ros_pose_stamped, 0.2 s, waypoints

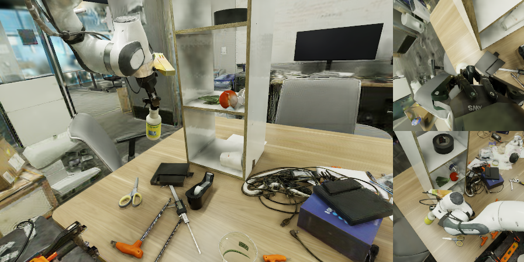R 676 282 341, 42 27 -87, -43 -79 -45, 31. Camera 118 -332 563, 74 54 -41, 56 -83 -7
pose: {position: {x: 0.6762, y: 0.2822, z: 0.3409}, orientation: {x: -0.930, y: 0.264, z: -0.169, w: 0.194}}
gripper: {position: 0.0313}

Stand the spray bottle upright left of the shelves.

pose: {position: {x: 0.7043, y: 0.3007, z: 0.3063}, orientation: {x: -0.951, y: 0.212, z: -0.175, w: 0.139}}
gripper: {position: 0.0001}
